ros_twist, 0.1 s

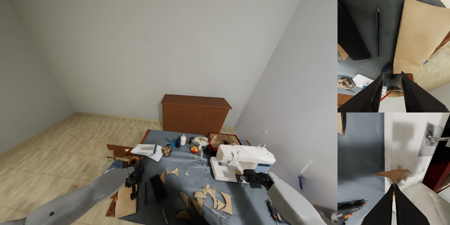R 467 -508 106, 41 -5 -91, 91 -1 41, 4. L 441 281 107, 17 6 -98, -34 94 0, 40. Base. Camera 152 57 882, 83 -1 -55, 0 -100 1

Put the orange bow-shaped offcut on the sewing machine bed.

right_twist: {linear: {x: 0.124, y: 0.004, z: -0.005}, angular: {x: 0.02, y: -0.04, z: 0.05}}
right_gripper: {position: 0.001}
left_twist: {linear: {x: 0.000, y: 0.000, z: 0.000}, angular: {x: 0.00, y: 0.00, z: 0.00}}
left_gripper: {position: 0.040}
cmd_vel: {linear: {x: 0.000, y: 0.000}, angular: {z: 0.00}}
